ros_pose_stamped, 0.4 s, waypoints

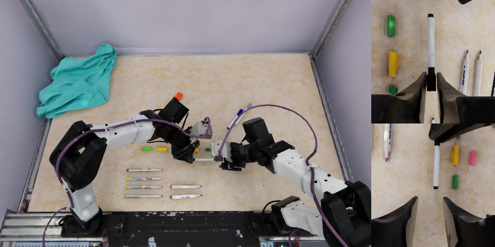R 200 -121 78, 12 77 -63, 97 4 23, 38. L 218 -19 61, -17 -65 -74, -96 -6 28, 12. Camera -156 -26 969, 49 2 -87, 0 -100 -3
right_pose: {position: {x: 0.2005, y: -0.1212, z: 0.0777}, orientation: {x: -0.587, y: -0.684, z: -0.367, w: 0.230}}
right_gripper: {position: 0.0381}
left_pose: {position: {x: 0.2183, y: -0.0192, z: 0.0606}, orientation: {x: 0.713, y: -0.602, z: 0.155, w: 0.326}}
left_gripper: {position: 0.0124}

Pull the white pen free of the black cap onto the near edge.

right_pose: {position: {x: 0.2083, y: -0.1017, z: 0.0716}, orientation: {x: -0.611, y: -0.667, z: -0.365, w: 0.219}}
left_pose: {position: {x: 0.2176, y: -0.0370, z: 0.0746}, orientation: {x: 0.684, y: -0.614, z: 0.181, w: 0.349}}
left_gripper: {position: 0.0000}
